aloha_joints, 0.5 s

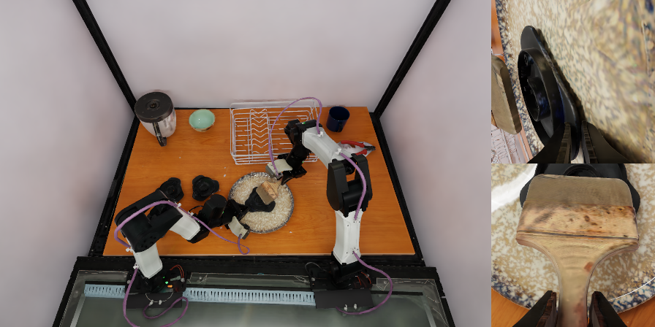R joints 15 118 96 -76 -24 -105, 330 -136 90, -24 36 -90, 86 50 -3, 18. L joints -48 103 24 47 9 96, 247 1 18, 46 -72 -52, -28 44 -85, 6. Camera -155 -12 967, 54 1 -84, -1 -100 -2
[-0.830, 1.794, 0.424, 0.821, 0.159, 1.669, 0.07, 0.260, 2.062, 1.679, -1.326, -0.418, -1.836, 0.21]

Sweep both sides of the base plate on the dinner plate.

[-0.830, 1.795, 0.424, 0.821, 0.159, 1.669, 0.03, 0.283, 2.069, 1.615, -1.254, -0.421, -1.849, 0.00]
